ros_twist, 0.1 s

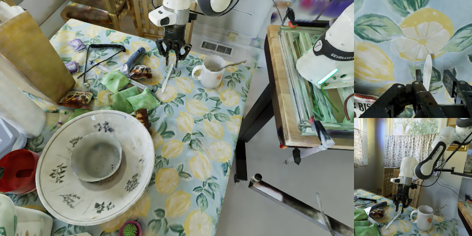R 547 -12 27, 4 24 -97, -98 20 1, 36. Camera 498 535 621, 2 -45 -89, -100 -7 1

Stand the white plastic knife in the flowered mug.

twist: {linear: {x: -0.001, y: 0.004, z: -0.010}, angular: {x: 0.00, y: 0.00, z: 0.00}}
gripper: {position: 0.036}
